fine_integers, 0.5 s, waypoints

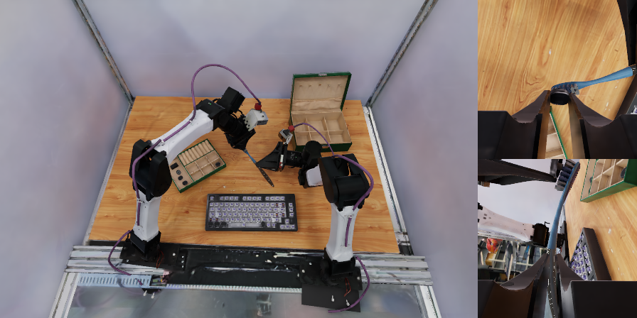R 334 -41 122, 6 100 2, 26 1 -96, 9. L 393 26 145, 19 -53 -82, -91 -41 6, 19. Camera -146 -47 954, 50 9 -86, 13 -99 -3
33383,-4117,12210,-15472,-1623,-2537,858,39289,2600,14541,22786,-14380,6596,1890

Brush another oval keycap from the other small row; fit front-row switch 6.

33375,-4118,12203,-15472,-1624,-2539,0,39663,2849,14422,22166,-15916,6934,0
